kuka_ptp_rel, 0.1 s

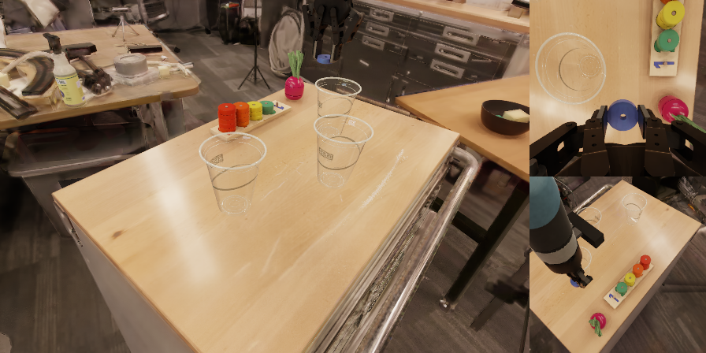R joints -205 -57 75 -108 -90 -116, 692 -179 152, -1 1 -100, 100 1 -1, 34. Camera 332 437 349, 51 -60 -61, -75 -66 4

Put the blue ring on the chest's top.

PTP_REL {A1 -1.73, A2 -2.53, A3 4.06, A4 -1.57, A5 0.07, A6 -2.20}
GRIP(0.0)
